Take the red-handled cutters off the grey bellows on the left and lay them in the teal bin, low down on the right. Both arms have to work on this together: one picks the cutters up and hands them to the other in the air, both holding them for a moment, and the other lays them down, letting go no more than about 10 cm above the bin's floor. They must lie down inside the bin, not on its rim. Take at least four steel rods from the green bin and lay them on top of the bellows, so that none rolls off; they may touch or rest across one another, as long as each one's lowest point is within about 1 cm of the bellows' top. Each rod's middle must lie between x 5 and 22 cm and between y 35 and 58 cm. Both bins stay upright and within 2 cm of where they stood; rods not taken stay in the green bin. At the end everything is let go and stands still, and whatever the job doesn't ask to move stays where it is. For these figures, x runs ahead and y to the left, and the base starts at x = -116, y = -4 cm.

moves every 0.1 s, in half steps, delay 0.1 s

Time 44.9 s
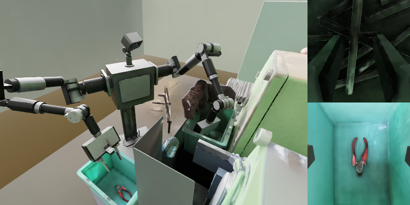C535 R450665354538588471440500420069e335579374 L572684412492598516588500547020e572558473 E524539

hold
L497498500
L497500500
L496500498
L496500498
L496500498
L497502500
L498504501
hold
L499502498
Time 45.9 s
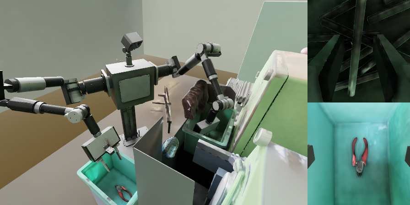C535 R450665354538588471440500420069e335579374 L572685412492598516588499547020e571559472 E524539

L499504498
hold
hold
hold
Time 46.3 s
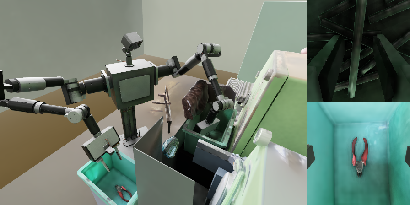C535 R450665354538588471440500420069e335579374 L572685412492598516588499548020e571559472 E524539

hold
hold
L500500500500500500480
L500500500500500500480
L500500500500500500495
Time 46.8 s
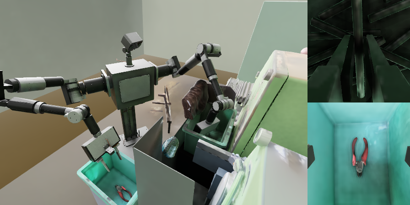C535 R450665354538588471440500420069e335579374 L572685412492598516588499548005e571559472 E524539

hold
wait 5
L500482500
L500466500
L506448495
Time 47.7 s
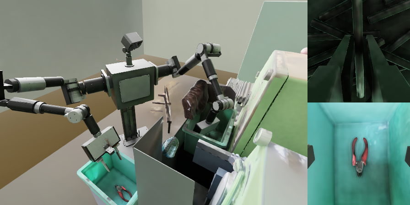C535 R450665354538588471440500420069e335579374 L572684412492598516588499548005e571558473 E524539

L511438494
L518432491
L524432488
L520448489
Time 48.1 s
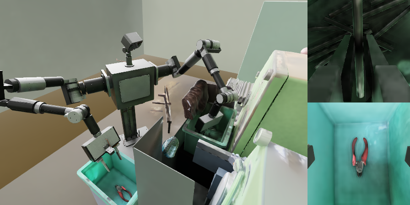C535 R450665354538588471440500420069e335579374 L574671411492598517588499548005e571554476 E524539

L514464492497500500496
L507482497
L503494498
hold
